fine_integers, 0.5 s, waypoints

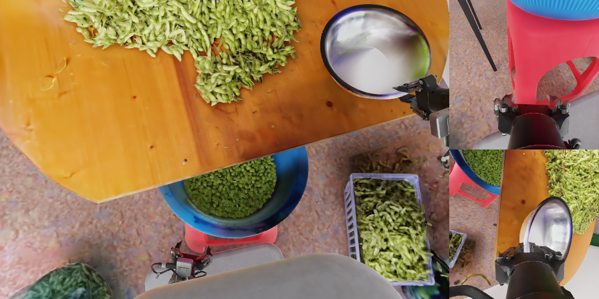R 438 -495 842, 61 12 -79, 77 18 62, 12. L 255 43 325, 57 -23 -79, -38 -93 0, 87. Camera 112 -25 1634, 32 -7 -94, -21 -98 0
43787,-49466,84214,16411,20496,6929,1211,25529,4280,32537,28015,-5506,9697,8664

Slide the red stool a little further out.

44434,-49846,82824,16401,20309,6884,0,25531,4271,32542,28010,-5520,9683,8780
